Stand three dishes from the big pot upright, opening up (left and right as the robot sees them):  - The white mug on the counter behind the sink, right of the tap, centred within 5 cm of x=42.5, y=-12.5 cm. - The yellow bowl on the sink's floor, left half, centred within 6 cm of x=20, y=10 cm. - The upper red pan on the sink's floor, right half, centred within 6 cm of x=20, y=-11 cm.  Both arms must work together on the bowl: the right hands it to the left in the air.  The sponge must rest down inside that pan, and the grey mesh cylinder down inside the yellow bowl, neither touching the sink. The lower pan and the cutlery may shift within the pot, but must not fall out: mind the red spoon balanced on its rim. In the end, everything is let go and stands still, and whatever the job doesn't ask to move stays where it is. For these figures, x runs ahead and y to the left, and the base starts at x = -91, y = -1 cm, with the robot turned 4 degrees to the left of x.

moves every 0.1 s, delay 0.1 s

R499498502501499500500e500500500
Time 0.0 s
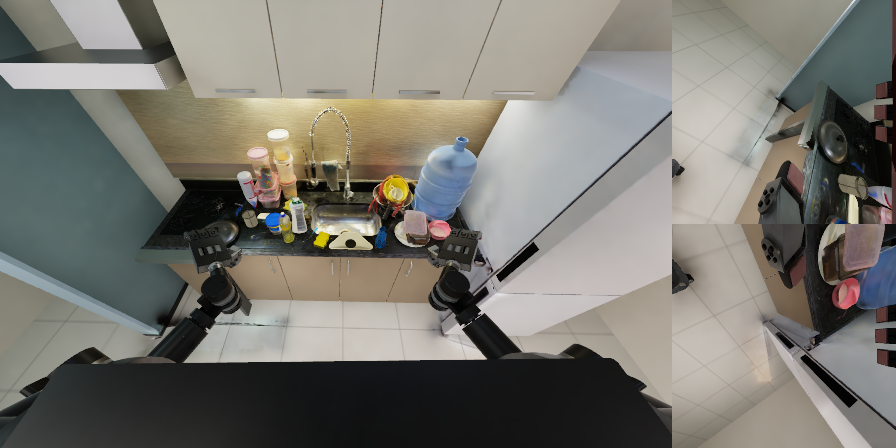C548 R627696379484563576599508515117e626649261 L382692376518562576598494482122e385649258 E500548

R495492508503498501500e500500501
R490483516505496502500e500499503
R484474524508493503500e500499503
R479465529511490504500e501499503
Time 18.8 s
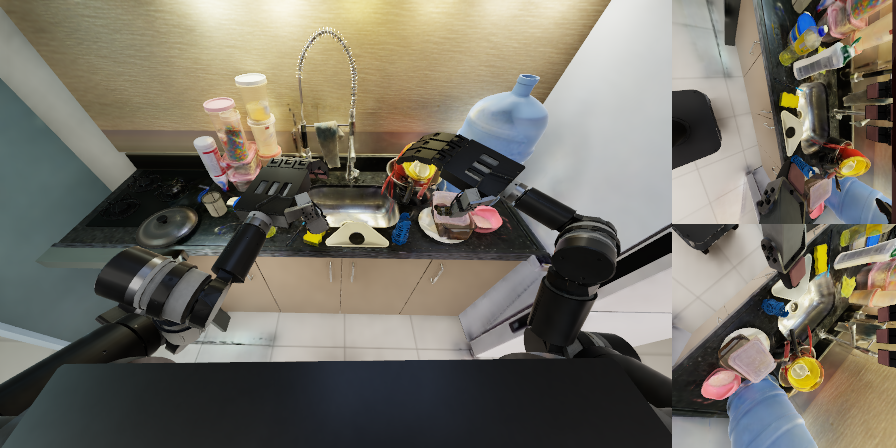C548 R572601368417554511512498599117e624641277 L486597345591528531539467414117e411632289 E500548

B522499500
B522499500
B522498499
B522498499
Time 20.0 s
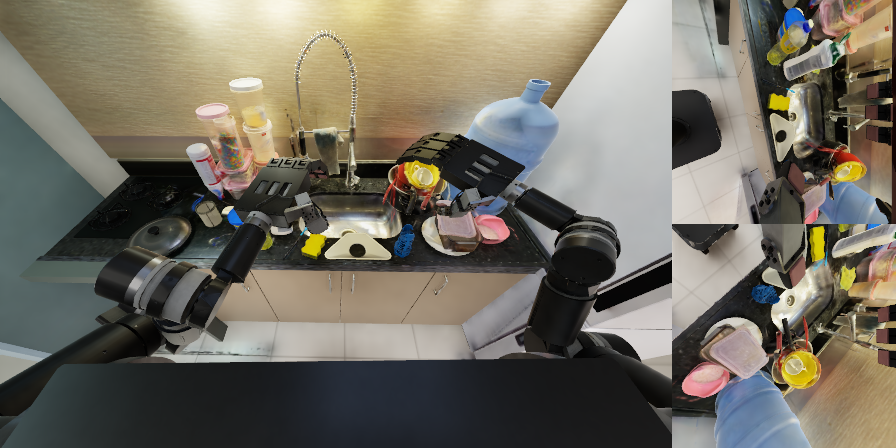C548 R573602372417554511512498599117e625642280 L487598349591528530539467414117e411632293 E500548

B522498499
B522498499
B522498499
B522499499
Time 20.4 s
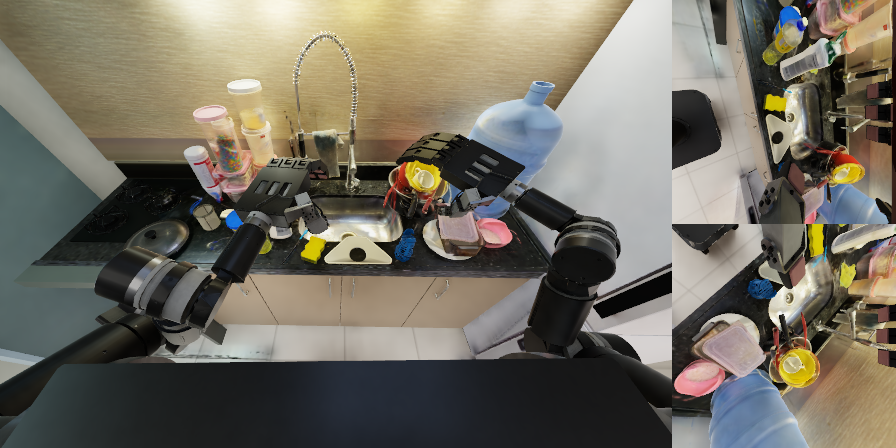C548 R573604372417554510511498599117e626644281 L488600348591528531540467414117e413635291 E500548

B521499500
B521499500
B521499499
B522499499
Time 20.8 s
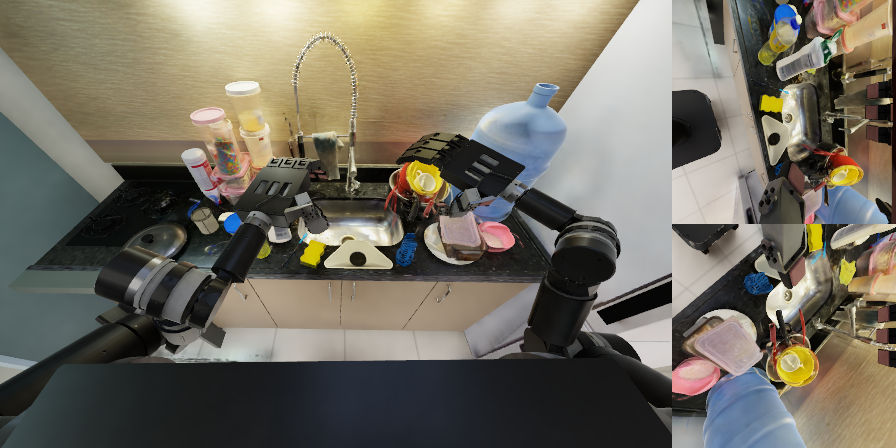C548 R572603371417554510511498599117e625644280 L486599347591528531540467414117e411634290 E500548

B522499499
B522498499
B522498500
B522498500
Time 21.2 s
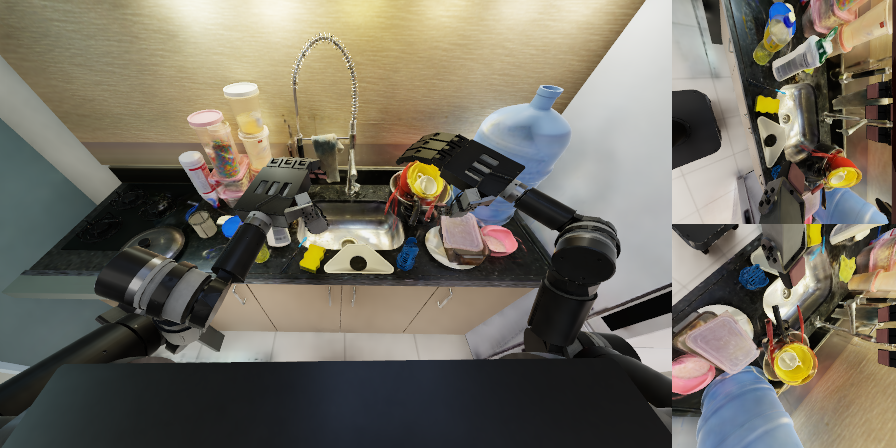C548 R572606372417554510511498599117e624646281 L486601348591528531539467414117e411636292 E500548

B522498499
B522499499
B522499499
B522499499
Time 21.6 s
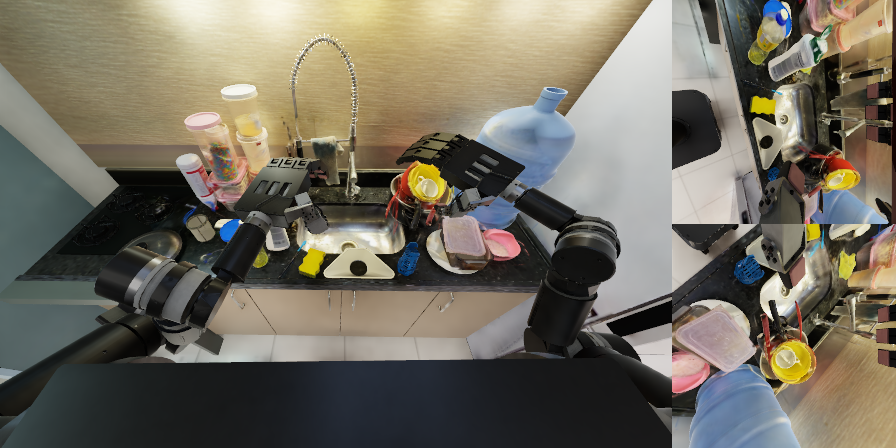C549 R572603370417554510511498599117e625643279 L486599346591528531540467414117e411633290 E500548

B522499499
B522499499
B522499500
B522498500
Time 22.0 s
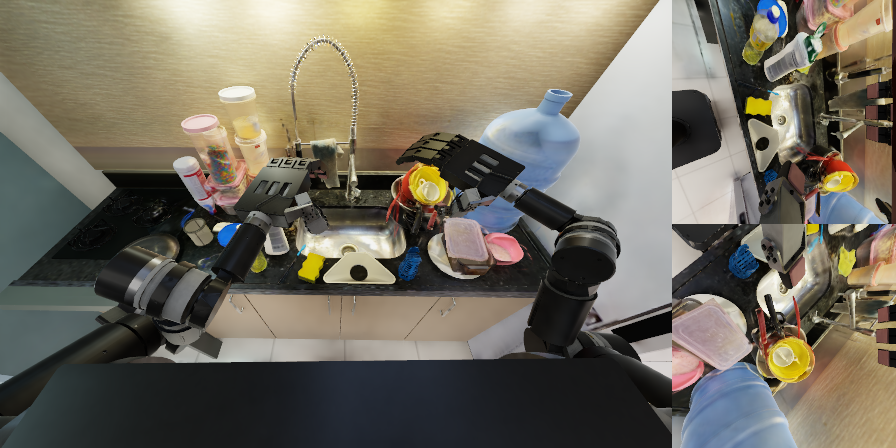C548 R571602371417554510511498599117e624643280 L486598347591528531540467414117e411633291 E500548

B522498499
B522498499
B522498499
B522499499
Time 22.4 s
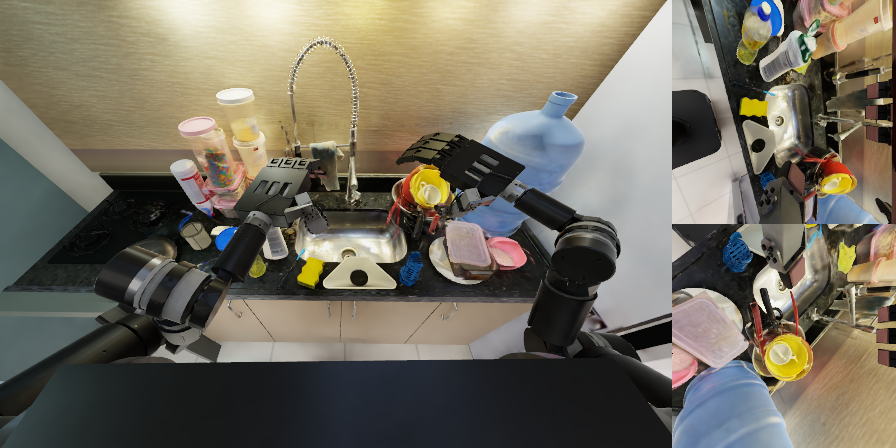C548 R574605372417554510511498599117e627646281 L489601348591528532540467414117e414636291 E500548

B522499499
B522499499
B522499499
B522499500
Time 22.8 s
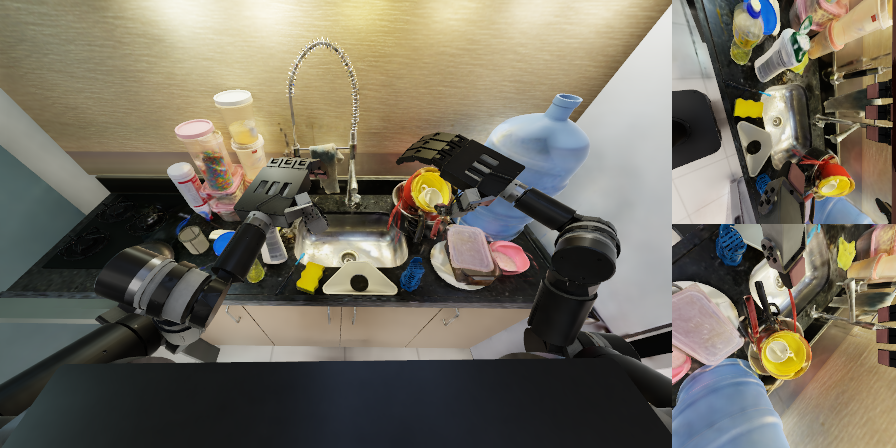C548 R573603370417554511512498599117e625643278 L487599346591528531539467414117e411634291 E500548

B522498500
B522498499
B522498499
B522498500
